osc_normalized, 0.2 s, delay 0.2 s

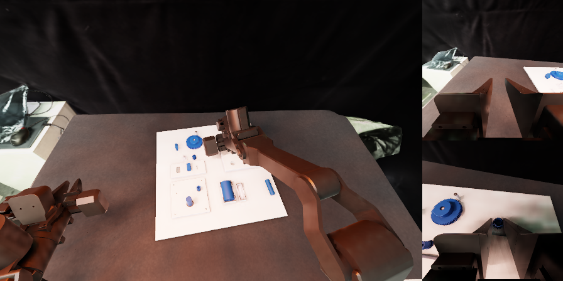R 553 -88 32, 67 19 -72, 28 -96 0, 20. L 340 313 138, 93 18 -31, 19 -98 0, 23. Camera 164 -24 556, 59 -2 -81, -2 -100 1

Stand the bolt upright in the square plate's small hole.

[0.001, 0.002, 0.024, 0.000, 0.000, 0.000, 0.88, 0.000, 0.000, 0.000, 0.000, 0.000, 0.000, 0.46]
